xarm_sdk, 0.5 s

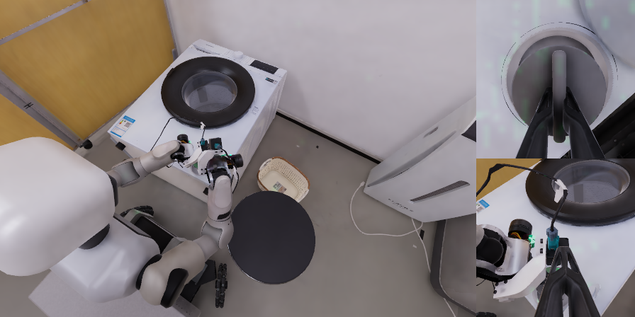R 365 -50 709, 63 72 -30, 72 -68 -13, 0. L 368 28 513, 33 -27 -90, -67 -74 -2, 8. Camera 105 -292 1298, 40 21 -89, 51 -86 2
right.set_servo_cartesian([365.0, -50.3, 709.0, -156.9, -70.6, 24.6])
right.set_gripper_position(0)
left.set_servo_cartesian([367.9, 28.2, 513.0, -178.6, -25.4, -42.5])
left.set_gripper_position(159)

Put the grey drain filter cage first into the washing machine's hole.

right.set_servo_cartesian([364.9, -50.1, 709.0, -157.1, -70.6, 24.8])
left.set_servo_cartesian([368.9, 28.8, 489.3, -178.6, -26.1, -41.8])
left.set_gripper_position(0)
